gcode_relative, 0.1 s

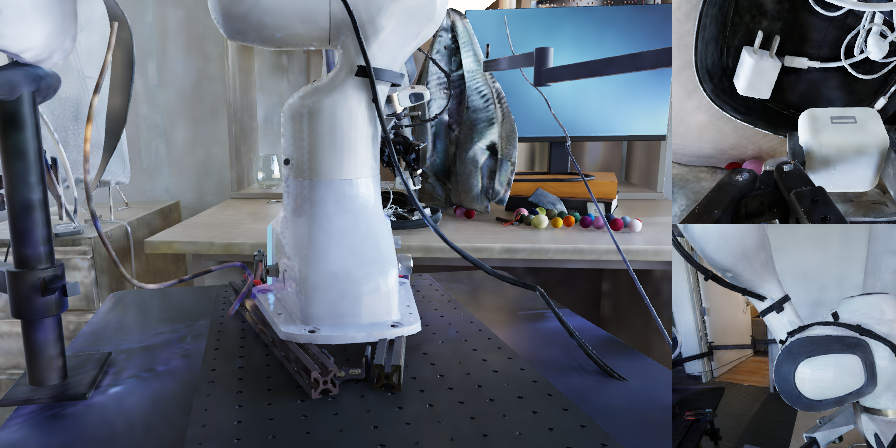R 620 -265 95, 17 -28 -94, 84 54 -1, 46. Camera -657 99 260, 97 -15 -20, -16 -99 -2

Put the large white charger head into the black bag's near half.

G91 G1 X0.5 Y-0.2 Z0.0 A0.0 B0.0 C0.0 S5.7
